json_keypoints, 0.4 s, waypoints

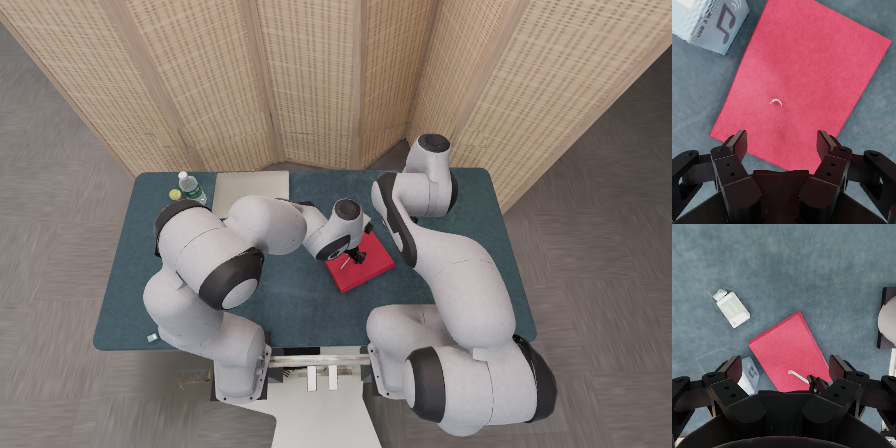R 330 -260 305, -1 1 -100, -100 4 2, 85. L 294 -97 101, 2 -4 -100, -61 -79 2, 67. Camera -158 -26 1213, 46 -3 -89, -3 -100 2
{"right": {"points": [332.2, -260.9, 424.9, 382.9, -261.7, 304.2, 278.0, -257.7, 305.7]}, "left": {"points": [291.9, -92.1, 221.3, 267.5, -131.2, 102.3, 320.4, -62.4, 100.5]}}

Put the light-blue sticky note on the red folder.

{"left": {"points": [301.3, -67.6, 275.9, 271.8, -110.4, 155.7, 337.0, -28.4, 156.1]}}
